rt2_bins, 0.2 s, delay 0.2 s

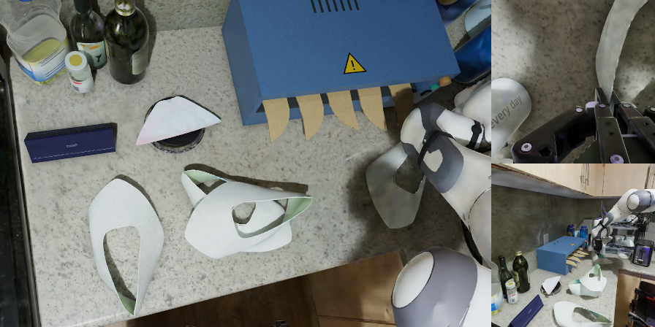R 581 -458 54, -2 -20 -98, 12 97 -20, 6. Camera 301 203 953, 27 -23 -94, -6 -97 22

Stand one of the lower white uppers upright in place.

0 128 128 144 128 128 128 254
